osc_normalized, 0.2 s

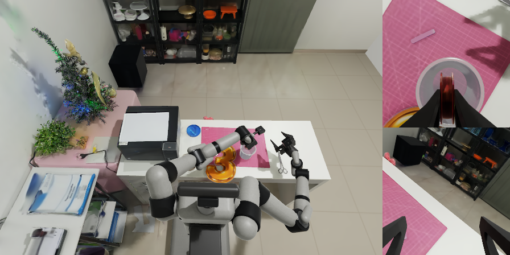R 462 -440 198, 87 47 -14, 48 -77 42, 75. L 447 -291 149, 25 -41 -88, -86 -50 -2, 14. Camera -178 29 1232, 56 4 -83, 4 -100 -2

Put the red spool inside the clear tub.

[0.000, 0.000, 0.000, 0.000, 0.000, 0.000, -0.69, 0.005, 0.013, -0.163, 0.006, 0.008, 0.001, 1.00]
